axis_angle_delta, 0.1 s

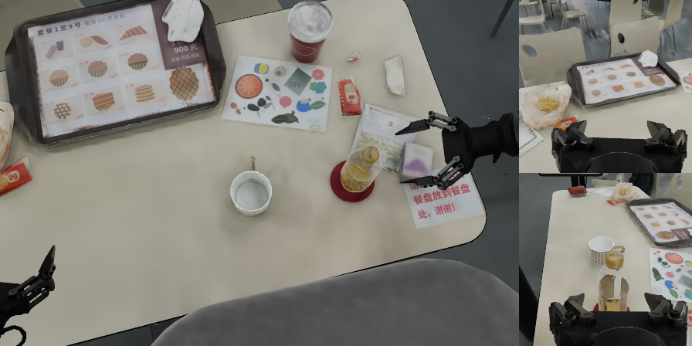R 328 -314 158, 14 79 -60, 99 -17 1, 88. L 298 320 219, 79 -24 -57, -29 -96 1, 89. Camera 109 -15 1088, 25 -5 -97, -21 -98 0

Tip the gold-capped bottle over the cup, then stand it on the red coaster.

done
